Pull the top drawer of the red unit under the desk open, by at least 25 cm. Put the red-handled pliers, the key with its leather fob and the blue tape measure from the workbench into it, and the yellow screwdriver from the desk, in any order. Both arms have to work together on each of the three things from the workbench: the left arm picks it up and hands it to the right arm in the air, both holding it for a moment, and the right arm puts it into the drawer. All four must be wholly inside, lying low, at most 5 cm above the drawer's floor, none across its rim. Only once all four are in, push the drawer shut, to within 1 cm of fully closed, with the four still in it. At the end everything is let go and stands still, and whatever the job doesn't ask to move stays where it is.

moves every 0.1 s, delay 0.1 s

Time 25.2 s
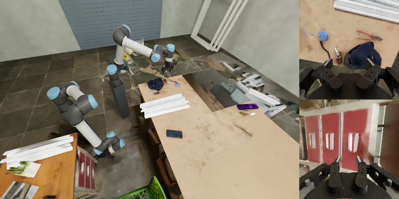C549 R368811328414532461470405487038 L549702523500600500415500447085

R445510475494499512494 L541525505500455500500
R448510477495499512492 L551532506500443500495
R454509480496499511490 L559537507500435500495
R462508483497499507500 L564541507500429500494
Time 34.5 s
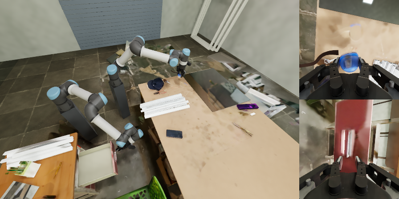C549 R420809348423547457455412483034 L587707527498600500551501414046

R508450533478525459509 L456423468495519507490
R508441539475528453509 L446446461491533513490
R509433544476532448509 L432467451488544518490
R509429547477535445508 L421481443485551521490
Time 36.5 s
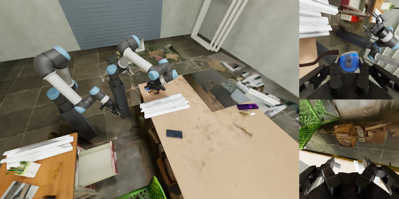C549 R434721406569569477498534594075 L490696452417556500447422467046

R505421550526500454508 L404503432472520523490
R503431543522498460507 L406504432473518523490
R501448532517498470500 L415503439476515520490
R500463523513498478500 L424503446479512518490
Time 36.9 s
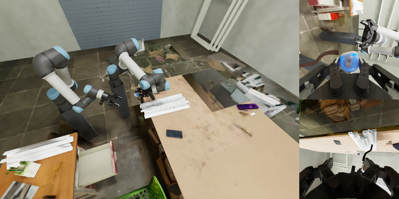C549 R437699420592537489509508599084 L464698433407537505463407498046

R499478514508499486500 L441502458484509514490
R499488508505499492500 L456501469488507510490
R498495504502500496500 L472499481492504507490
R498499502 L483498489495503504490
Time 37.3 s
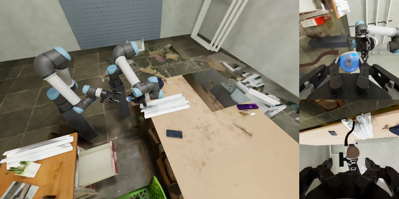C549 R437694423596526492508501600084 L451699423404528508474404513046

L491497495497501502490
R498501500 L496497498
R498502500 L498497499
R499502499 L499497500
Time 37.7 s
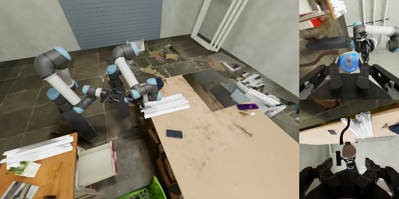C549 R437693424596526492508500600084 L449699422404526508475404515046

L499497500
L499497500
L500497500
L500497500
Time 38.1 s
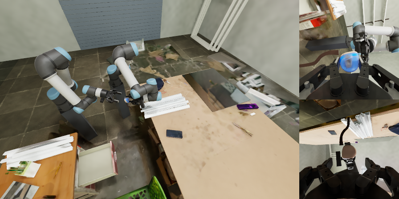C549 R436694424596526492509500600084 L448699422404526508476404515046

L500498500
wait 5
R505500500
R510502500
R521506499
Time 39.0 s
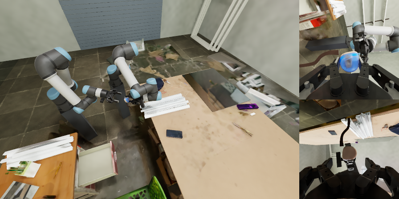C549 R437694423596526491509500600084 L448698422404526508475404516046

R531510499500500501500
R537512498500500501489
R540513498500500501489
R536511498500500501485
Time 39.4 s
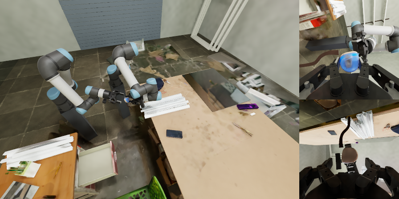C549 R443696423596526491509501600084 L448698422404526508475404516046

R532509499500500500485
R522506500500500500485
R514504501500500500488
R508503501500499500460
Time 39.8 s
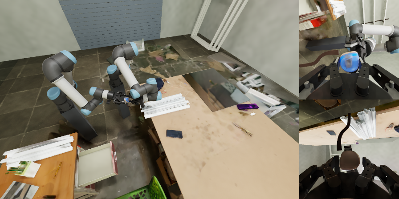C549 R450698422596527491509501600070 L448698422404526508475404516046

R504502502500499500460
R502501502500499500460
R501501502500500500460
R500500501500500500460
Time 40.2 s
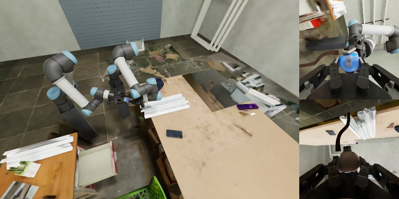C549 R452699422596527492508501600049 L448698422404526508475404516046

R500501500500500500460
R500500500500500500460
R500500500500500500460
L500500501501500500524
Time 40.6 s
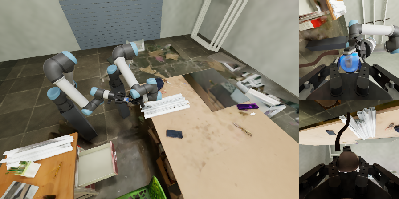C549 R452699422596527492508501600047 L448698422404526508475404516046

L500500501501500500524
L500500501501500500524
L500500501501500500524
R494499500 L505498500500500500523
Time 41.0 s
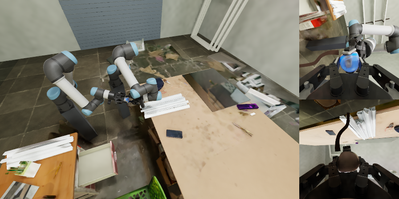C549 R452699422596527492508501600047 L448698422404526508475404516062

R488497500 L511497500500500500508
R473500494 L528493500
R459502487 L544491502
R456512474497504509490 L559493514498501499500
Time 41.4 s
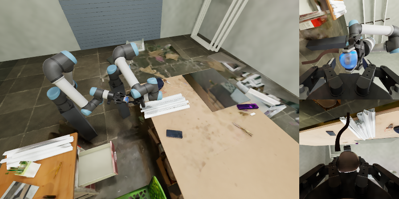C549 R449699422596527492508501600047 L451697422404527508475404515070

R458522464495508518490 L569496525496502498500
R460537447492511526490 L563501533483509489495
R461549434490513532490 L554506538471516480495
R460558424490512536490 L552512550462522472491
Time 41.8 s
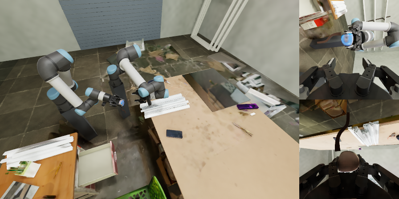C549 R440704414591538486513506599047 L465696426405530509472406521070

R459563418490511539490 L554516562457527466491
R458566415491509541490 L559518572458529461490
R458567414492507542490 L563519579460530458492
R458567413493505542490 L565520583465531455491
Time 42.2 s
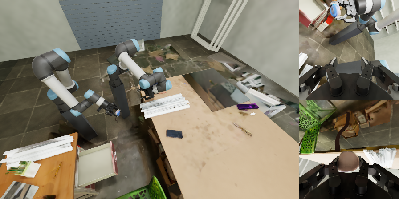C549 R431720394573563473519519596047 L478699440419557513458428556061

R458566413494504543490 L566519585468531453492
R458567413496501543490 L567519586474530451491
R458568413497499544490 L567518587478529449492
R458568413499498544490 L561516578484527445489
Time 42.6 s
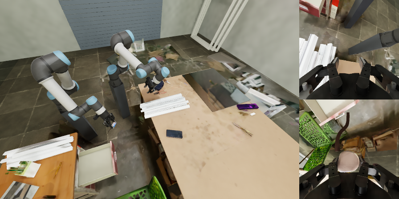C549 R420738371542584467512531594047 L495705463455589509457469585053

R458568413501496544490 L555514570488526442491
R458567413504494544490 L550520564492521450493
R459567413506493544490 L546526561495515460494
R459567414508491544490 L537539551498510473500
